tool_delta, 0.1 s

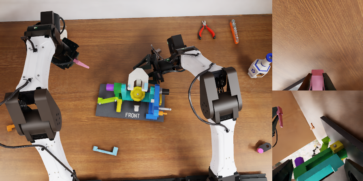R 17 827 394, -94 30 -17, 34 86 -37, 63. L -236 786 433, 17 96 20, 51 -26 82, 13. Camera 906, 1 93 36, 100 -1 0

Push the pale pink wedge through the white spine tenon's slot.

R500500500500500500501 L432527444481482491487
